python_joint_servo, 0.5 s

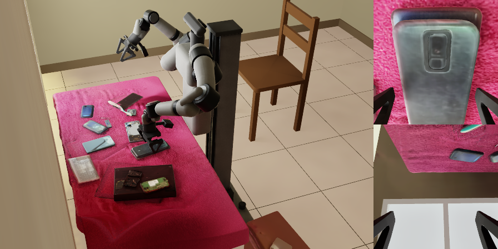R joints 48 57 113 -137 -53 -89 -15, 299 -381 224, 71 0 -71, 0 100 1, 89. L joints -65 69 -90 -132 -43 -17 -61, 293 125 24, -1 -1 -100, -17 99 -1, 89. Torso joints 507. Base. Camera 678 1724 1330, -27 -76 -59, -94 33 0
right.servo_j([0.831, 0.989, 1.972, -2.396, -0.934, -1.556, -0.255])
right.gripper.move(0.089)
left.servo_j([-1.142, 1.207, -1.574, -2.299, -0.755, -0.301, -1.072])
left.gripper.move(0.089)
torso.move(0.507)
base.move(0.000, 0.000, 0.000)

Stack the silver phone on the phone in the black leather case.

left.servo_j([-1.227, 1.219, -1.483, -2.318, -0.588, -0.359, -1.152])
left.gripper.move(0.090)
